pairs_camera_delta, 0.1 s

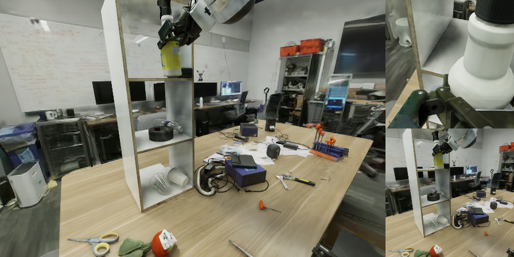R -89 -287 563, -68 26 69, 64 -26 73, 67. Camera 600, -1 -96 -28

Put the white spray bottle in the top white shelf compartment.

position x=-12 y=-14 z=+7 rotation rx=-1.0 ry=-0.4 rz=+1.8 grip=-40
